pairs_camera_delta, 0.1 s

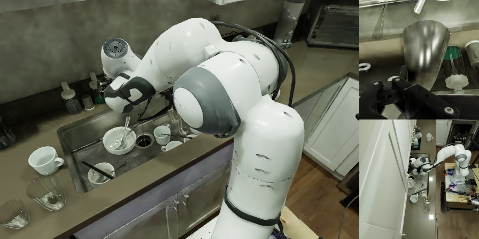R -271 -131 931, -26 21 94, -91 28 -31, 87. Camera 705, 0 -73 -69

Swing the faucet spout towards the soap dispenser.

position x=-55 y=-13 z=+9 rotation rx=+1.2 ry=+3.1 rz=+2.7
